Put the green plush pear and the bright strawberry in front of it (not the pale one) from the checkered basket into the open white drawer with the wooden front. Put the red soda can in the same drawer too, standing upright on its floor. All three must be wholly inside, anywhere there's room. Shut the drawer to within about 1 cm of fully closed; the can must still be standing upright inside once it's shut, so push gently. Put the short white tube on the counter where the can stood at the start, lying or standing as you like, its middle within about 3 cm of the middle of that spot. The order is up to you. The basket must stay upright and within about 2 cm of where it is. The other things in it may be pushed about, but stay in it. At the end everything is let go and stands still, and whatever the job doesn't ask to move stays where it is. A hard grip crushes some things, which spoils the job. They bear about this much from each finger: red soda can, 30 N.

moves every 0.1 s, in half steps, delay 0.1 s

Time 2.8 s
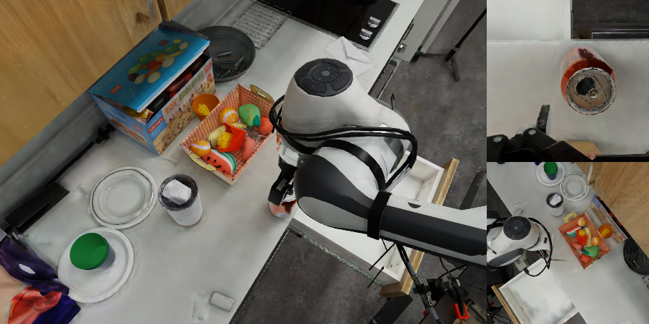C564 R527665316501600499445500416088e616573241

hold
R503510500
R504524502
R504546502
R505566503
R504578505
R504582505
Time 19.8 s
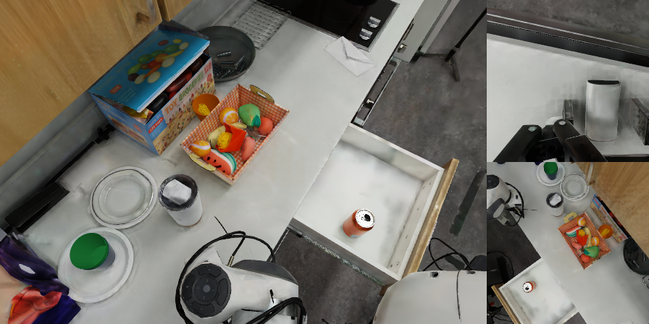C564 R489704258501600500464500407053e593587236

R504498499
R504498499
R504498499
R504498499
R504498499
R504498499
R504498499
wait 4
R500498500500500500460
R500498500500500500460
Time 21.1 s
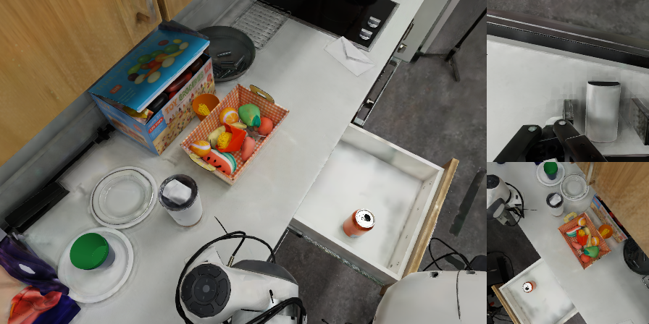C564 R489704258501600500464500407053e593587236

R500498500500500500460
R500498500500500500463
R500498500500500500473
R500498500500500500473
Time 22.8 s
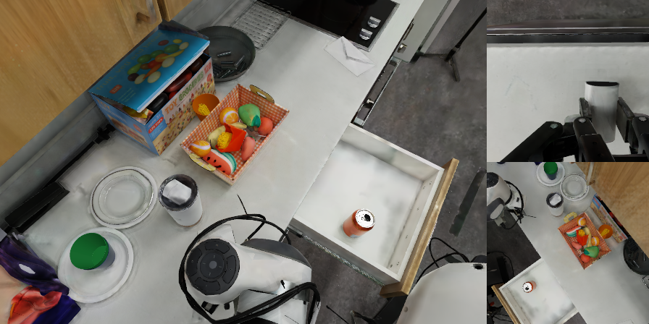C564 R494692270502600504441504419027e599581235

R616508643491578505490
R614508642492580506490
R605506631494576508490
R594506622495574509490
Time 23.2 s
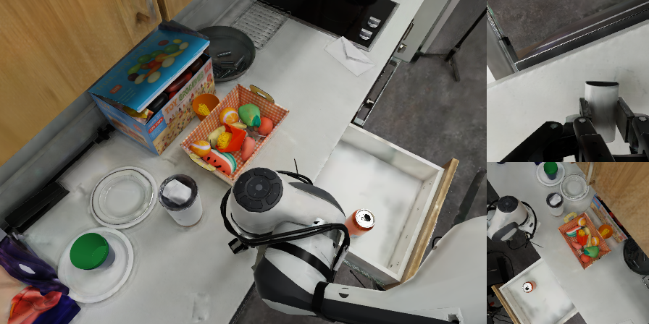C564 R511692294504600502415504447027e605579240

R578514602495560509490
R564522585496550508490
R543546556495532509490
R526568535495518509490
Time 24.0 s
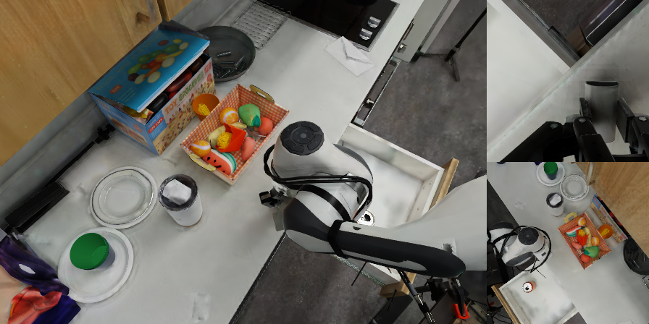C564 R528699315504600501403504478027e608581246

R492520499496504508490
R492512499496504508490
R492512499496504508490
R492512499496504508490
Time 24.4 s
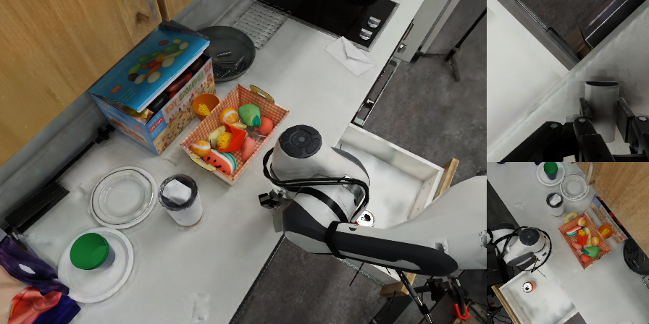C564 R528702315504600501403504478027e607582247

R494512499495504507490
R499512498
R500510500
R500506500
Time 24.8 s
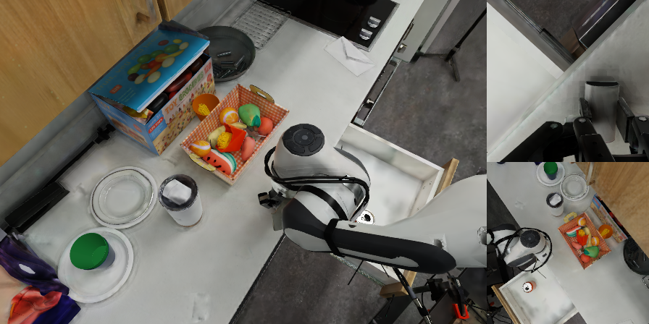C564 R527703315501600499402501481027e607582248

hold
hold
R497498497
R497498497
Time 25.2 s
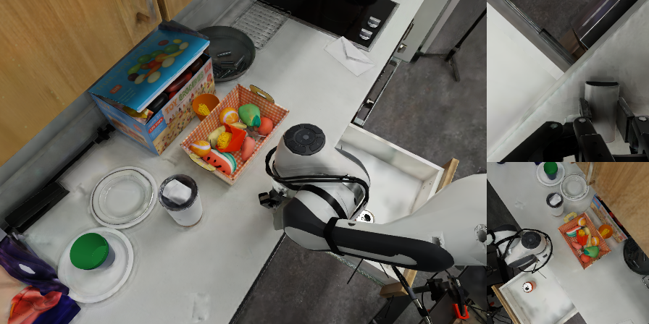C564 R527704315500600499402500480027e607583248

hold
hold
hold
hold
R501496502502500499540
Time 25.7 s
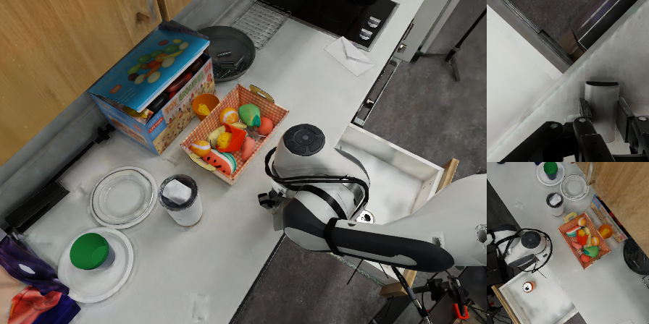C564 R527704315500600499402500480027e607583248

R500496500502500499540
R500482500502500499540
R500468500502500499536
R501440502506500501523
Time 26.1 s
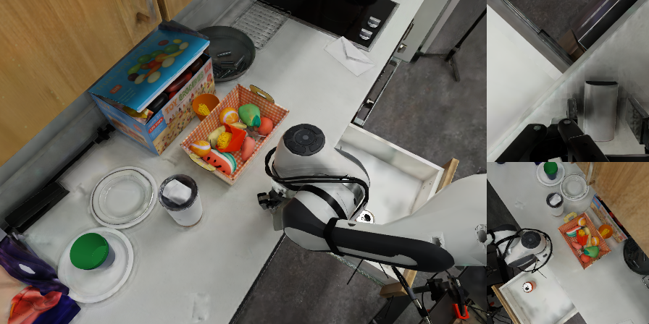C564 R527703315500600499402500480053e607582248

R503416500511500501511
R506384498517500502500
R512362493524500501500
R510346510530502499500
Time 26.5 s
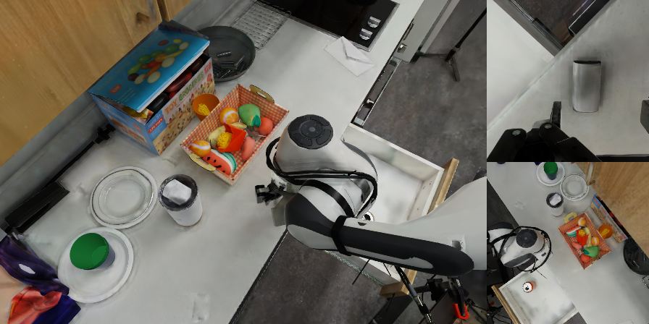C564 R524692317496600503402497479070e610579245

R510336528537502498500
R495376576540504498500
R481418619543504499500
R462472655541504500500
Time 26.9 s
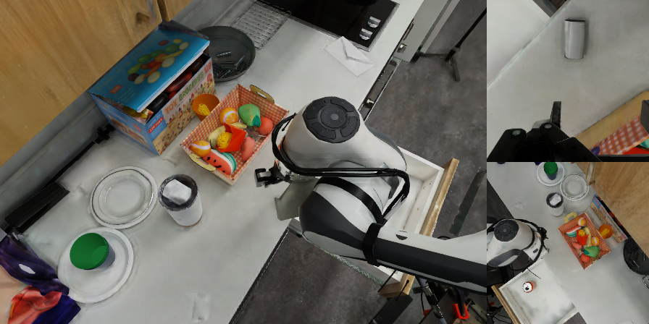C564 R523670322492598519402497478070e615572238

R442506679542504501500
R432528679540504501500
R426534672538504500500
R431526647534504501500
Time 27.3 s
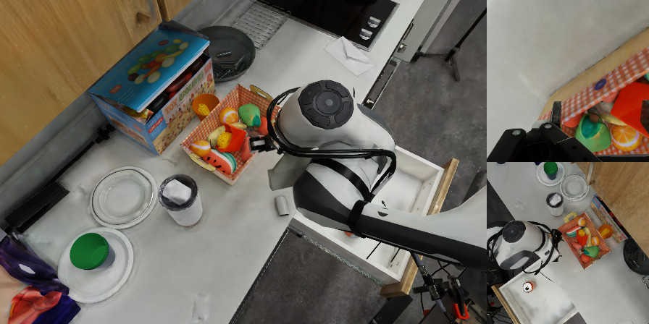C564 R518668344490593536402497478070e610578244

R437514626531504500500
R450504597526504500500
R461496576522504498500
R472492551517504496500
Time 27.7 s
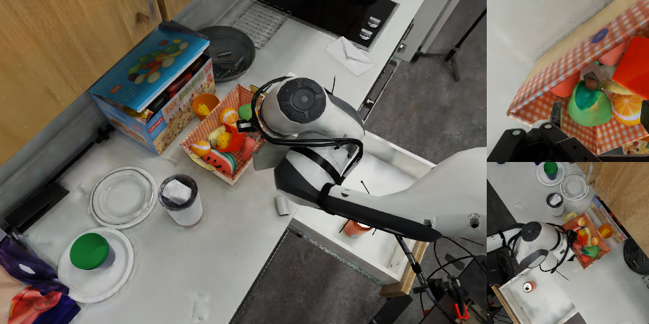C564 R512672359488589545402498479070e603588251

R480492532515504496500
R486492521512504496500
R490494516512504496500
R494494515511504494500
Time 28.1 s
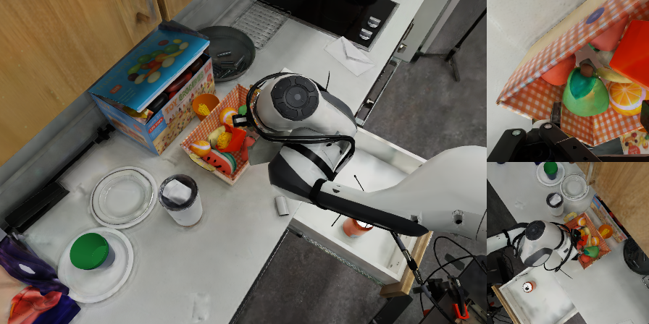C564 R509672364487587547402497479070e601592253

R494494515511504494500
R493498511507502496500
R495500507
R499502506
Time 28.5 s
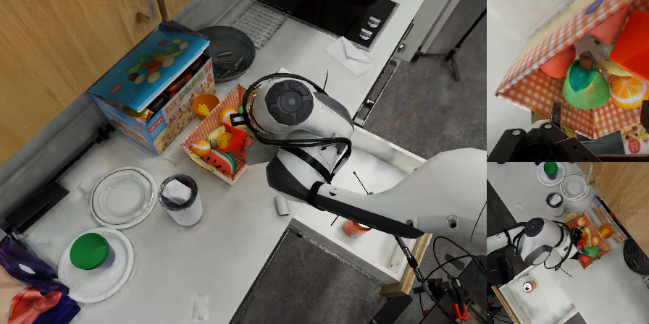C564 R508671365489585551402500479070e600593253

R504500505
R504498502
R504498499
R503498497
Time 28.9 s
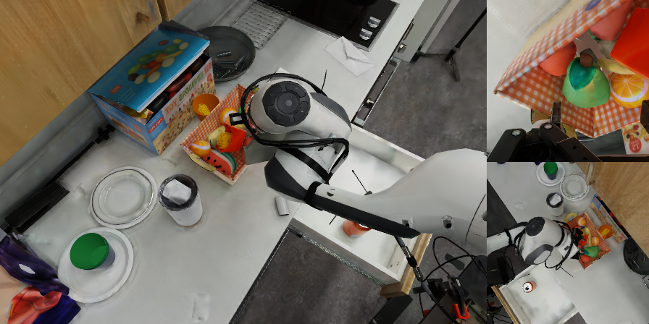C564 R508672366490585552402500480070e599594253

R502500496
R502500496
R502500496
R502500496
R502500496
R502500496
R502500496
R502500496
R502500496
R502500496
R502500496
hold
R503500497
R503500497
R504500499
R502510506
R500520513
R496538524
R489556534
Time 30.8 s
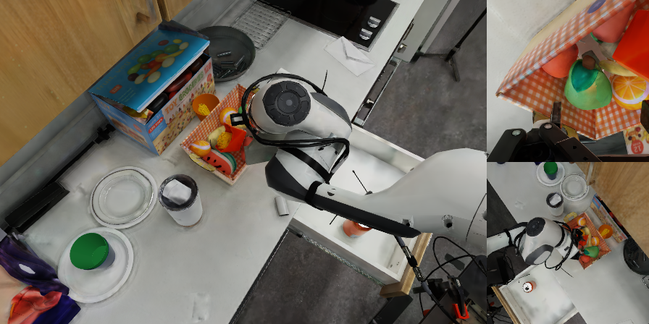C564 R509672366490585551402501480070e599594254

R484568544
R475570551
R469564557
R464560558504496505500
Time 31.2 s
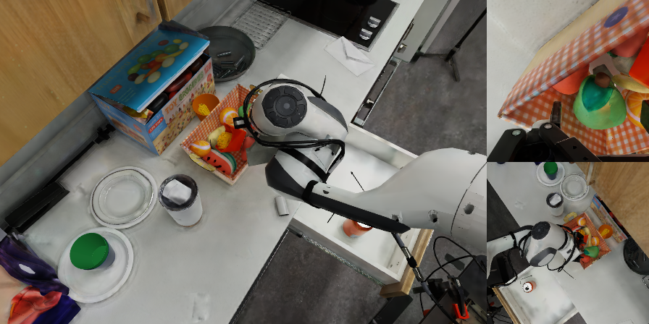C564 R510681369492586550402502481070e598599256

R466556556504496505500
R465554555504496505500
R467546548504496505500
R469540541504496505500
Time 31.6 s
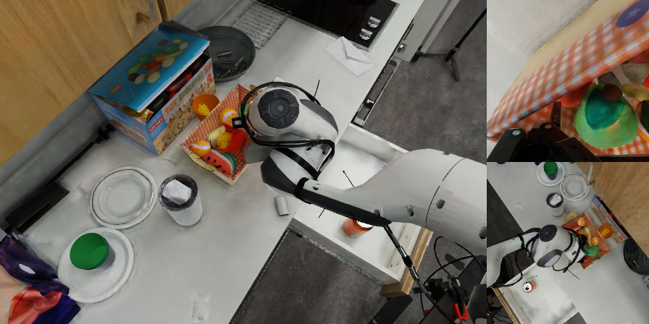C564 R509688374493586550402502482070e596607260

R471528531503496503500
R475520520
R479516515
R479510512
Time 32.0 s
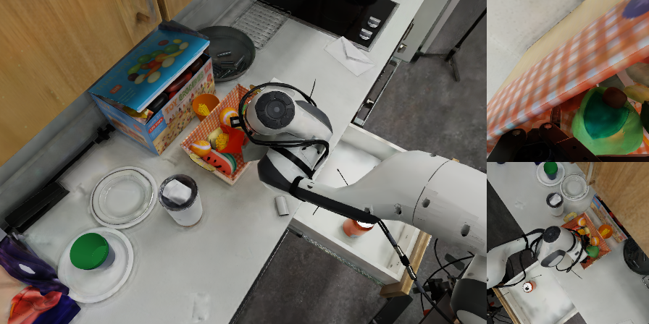C564 R508691377492585552402502482070e595613262

R482510510
R482510510
R481508508
R482504507
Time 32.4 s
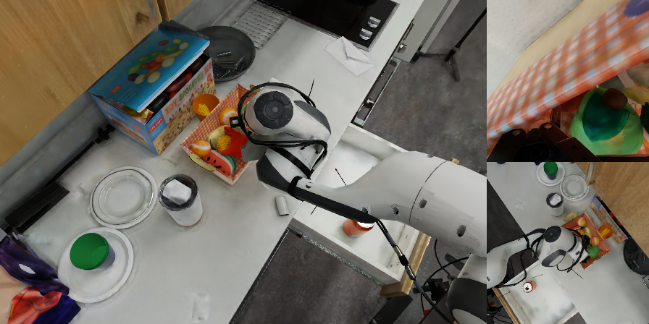C564 R508692378492585552402503481070e595614262

R485500504
R490500500
R494500499
hold
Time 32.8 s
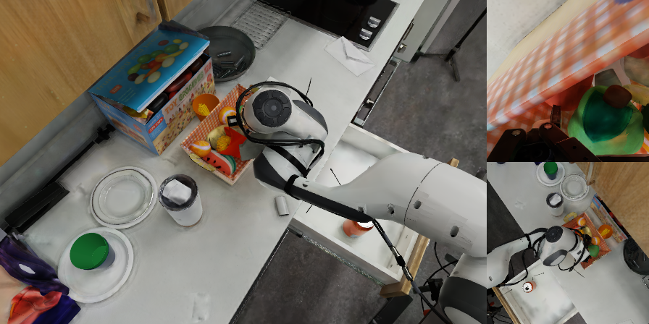C564 R506693379491585552402501480070e594617263

hold
R502500496
R502500496
R502500496
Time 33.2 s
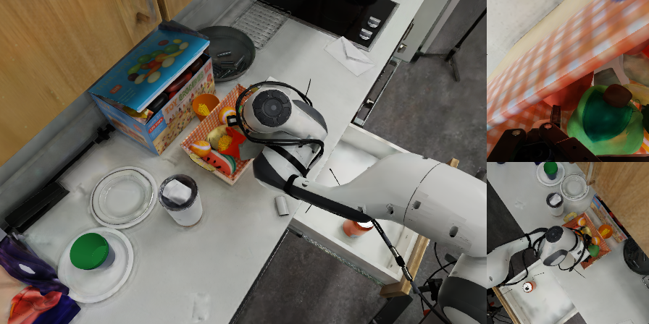C564 R505693379490585551402501480070e594618263

R502500496
R502500496
R502500496
R502500496500500500460
R502500496500500500460
R502500496500500500460
R499506493498500501460
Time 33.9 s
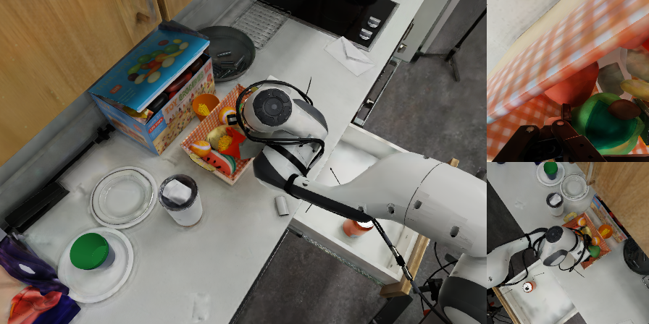C564 R505692380490585552402501480052e594618263

R501508492498500501460
R502508493498500501460
R502508493498500501460
R502508493
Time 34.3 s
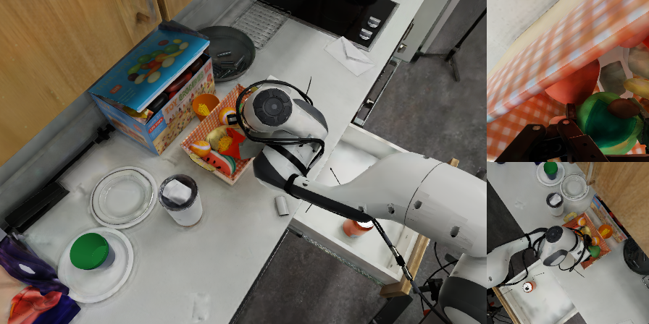C564 R505692380490585552402501480048e594617263

R502508493
R502508493
R502508493
R501492494
R501476494
R501448494
R502420493
R506388485
R509364477
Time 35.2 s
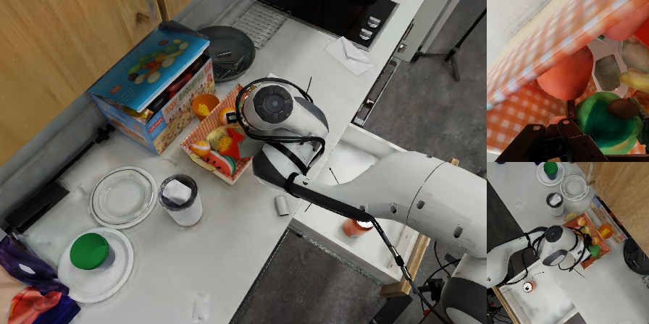C564 R505688379489585551402499480048e594615262

R545360463497498497490
R582370451493496495490
R638414444488492492490
R682452442481490490490
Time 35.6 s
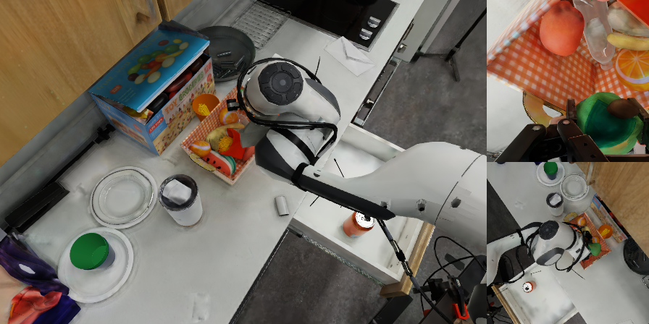C564 R507671376489585551402500480048e598604259

R707492440478486492490
R711514439477484493490
R704532437478482495490
R694542434479482494490
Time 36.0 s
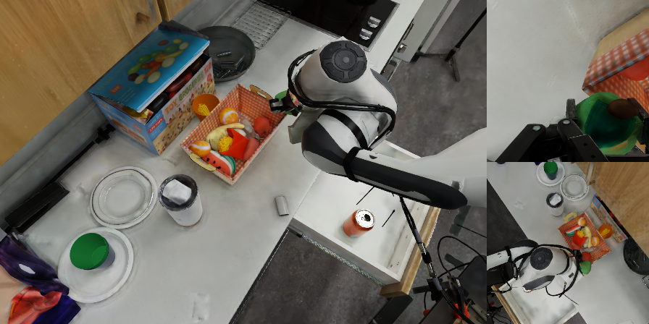C564 R531670373491591542403502476048e610587256

R684548438481482495490
R678550440481484495490
R673550444483484495490
R672550448483482495490
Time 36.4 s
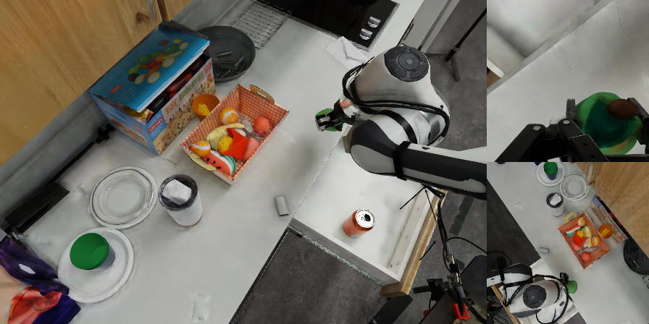C564 R560681366492596528405501469048e623578253

R655560453485482497490
R641568457486484496490
R611580466493488498490
R585588475497492500490
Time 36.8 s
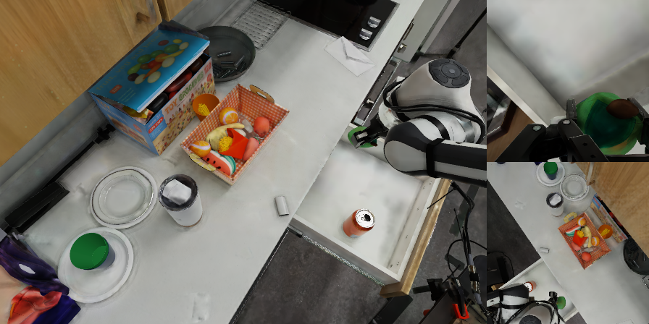C564 R588696359494599515408500461048e632575254

R554602484501494502490
R535614492504496502490
R514624501504496502490
R506628508504496502490
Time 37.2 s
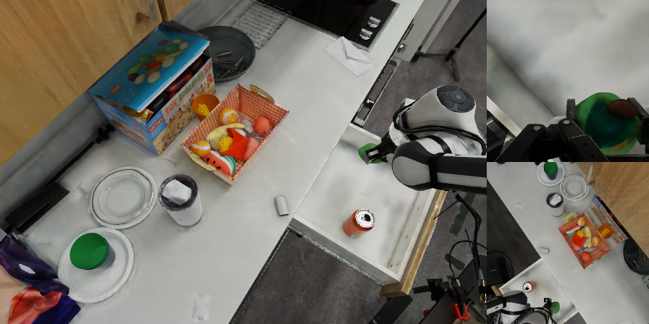C564 R598712354494599513408500460047e633578258

R500618513506496501490
R500604518506494501490
R496576524507494499490
R494552528507494499490
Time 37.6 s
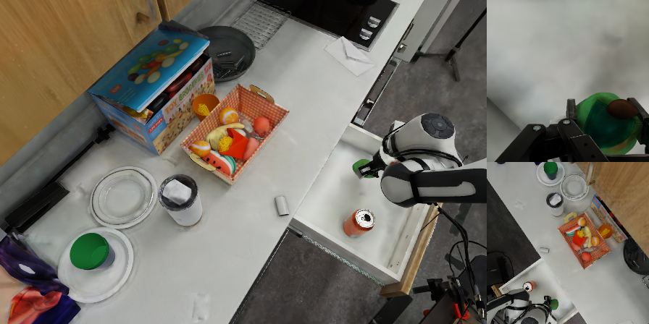C564 R599732352493599512408499461047e631587267

R494522531507494499490
R493502529507494499490
R492488528507494499490
R493484526506494498490
